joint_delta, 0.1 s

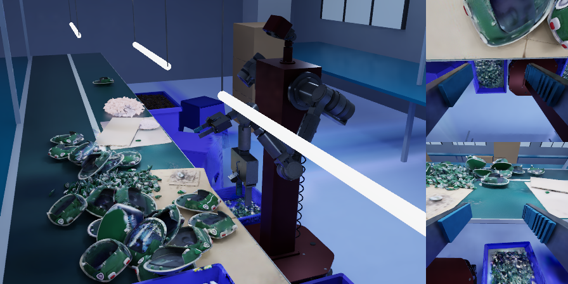R joints 46 -95 82 122 -34 -12 -155, 278 -393 115, 92 -1 -38, -1 -100 1, 74. L joints -122 -77 112 -116 -34 138 -38, 365 388 135, -1 0 -100, -2 -100 0, 74. Camera 947 1679 858, -32 -88 -34, -94 34 0

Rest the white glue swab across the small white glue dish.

R527482463519504424516495 L504499499494499490506500
